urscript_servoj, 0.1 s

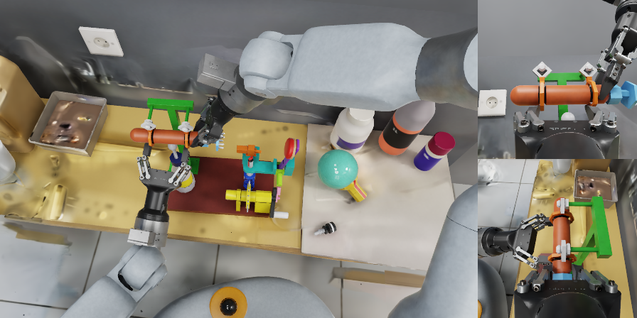R joints -116 -67 66 95 100 -21 -28, 521 -4 270, 14 48 -87, 96 -29 0, 32. L joints 51 -52 26 -99 -22 -31 -30, 550 51 251, 86 -38 34, -39 -92 -4, 77. Camera 84 -4 991, 45 -10 -89, -23 -97 0
servoj([-2.0208, -1.1711, 1.1437, 1.6546, 1.7504, -0.3613, -0.4883]) # right
rq_move(175) # right
servoj([0.8830, -0.8989, 0.4462, -1.7259, -0.3867, -0.5378, -0.5228]) # left
rq_move(63) # left

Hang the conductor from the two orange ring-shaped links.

servoj([-2.0165, -1.1784, 1.1356, 1.6558, 1.7619, -0.3539, -0.4851]) # right
rq_move(255) # right
rq_move(62) # left
